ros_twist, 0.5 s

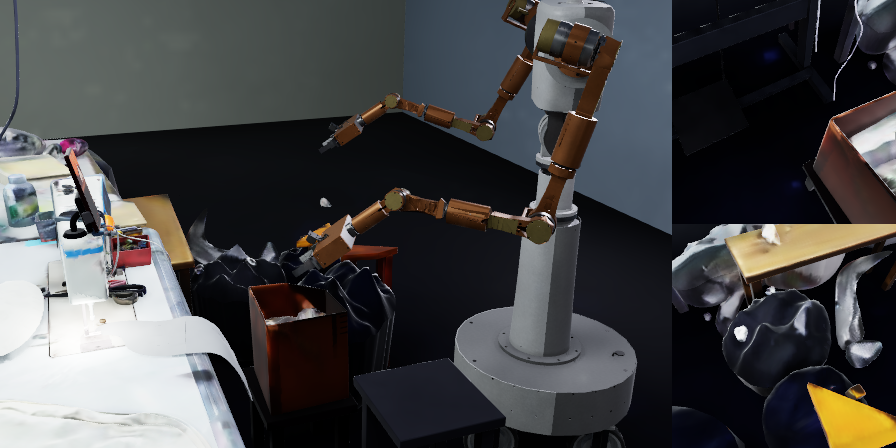R 745 -421 105, 81 2 -58, 2 -100 0, 84. L 677 461 32, 79 0 -62, -1 -100 -1, 84. Base. Head 36 50. Camera 379 2144 761, 12 -93 -34, -99 -13 0

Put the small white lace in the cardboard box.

right_twist: {linear: {x: 0.000, y: 0.000, z: 0.000}, angular: {x: 0.00, y: 0.00, z: 0.00}}
right_gripper: {position: 0.084}
left_twist: {linear: {x: 0.000, y: 0.000, z: 0.000}, angular: {x: 0.00, y: 0.00, z: 0.00}}
left_gripper: {position: 0.083}
cmd_vel: {linear: {x: 0.045, y: 0.017}, angular: {z: -0.091}}
head: {pan: 0.00, tilt: 0.00}
